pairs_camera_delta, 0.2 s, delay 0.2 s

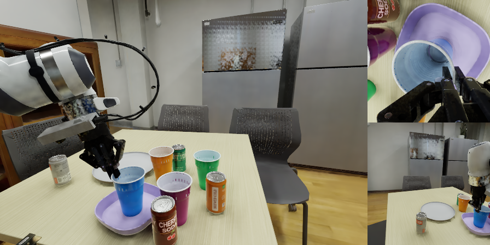R -195 142 502, 33 92 22, -94 30 16, 10. Camera 384, -4 -97 -26

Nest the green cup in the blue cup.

position x=+1 y=-25 z=-7 rotation rx=+0.0 ry=+0.4 rz=+0.8 grip=+41
